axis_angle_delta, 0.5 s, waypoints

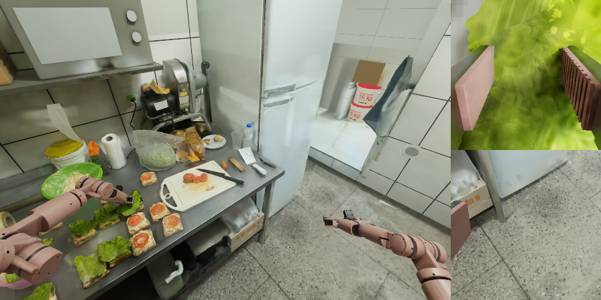R 570 -463 84, 73 -1 -68, 1 -100 2, 81. L 691 492 52, 49 1 -87, 0 -100 -1, 40. Base. Camera 54 -1 818, 82 1 -58, 0 -100 -1

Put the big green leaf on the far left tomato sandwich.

right position: 0.0 -0.1 0.0; rotation: -0.16 -0.37 0.92 0.1
left position: 0.2 -0.1 -0.4; rotation: -0.18 -0.86 0.47 0.3; gripper: 4.0
base: 0.0 0.0 0.0
